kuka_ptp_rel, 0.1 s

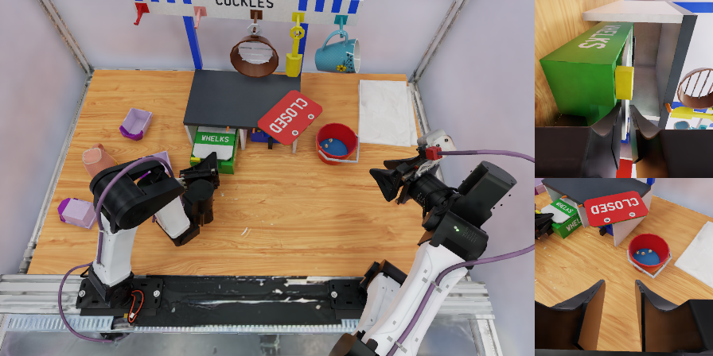R joints -39 37 45 -40 -67 -31, 221 -289 261, 82 53 -21, 54 -84 0, 33. L joints -46 119 26 82 -54 -98, 359 107 61, 98 16 -14, 14 -1 99, 9. Camera -112 -39 855, 46 -1 -89, 0 -100 2

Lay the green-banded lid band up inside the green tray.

R: GRIP(33.8)
L: PTP_REL {A1 -0.02, A2 0.09, A3 -0.01, A4 0.30, A5 -0.06, A6 0.22}
L: GRIP(17.4)
